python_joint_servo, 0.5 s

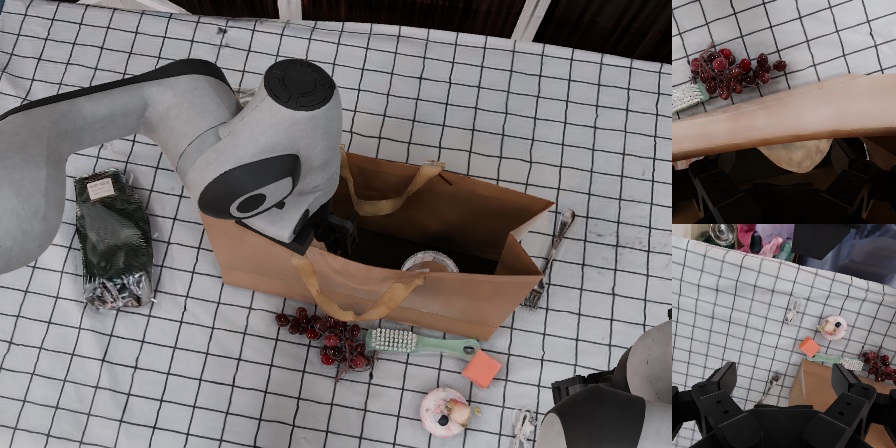R joints 1 -43 -5 -153 -4 110 120, 323 -281 327, 0 0 -100, -24 97 0, 85. L joints -131 -45 107 -121 44 116 105, 490 76 129, -18 0 -98, 31 95 -6, 85. Camera 207 -17 1111, 30 5 -95, 17 -99 0
right.servo_j([0.009, -0.743, -0.092, -2.666, -0.070, 1.922, 2.088])
right.gripper.move(0.085)
left.servo_j([-2.281, -0.786, 1.870, -2.105, 0.769, 2.022, 1.831])
left.gripper.move(0.085)

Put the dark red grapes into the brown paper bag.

left.servo_j([-2.293, -0.803, 1.871, -2.085, 0.775, 2.010, 1.821])
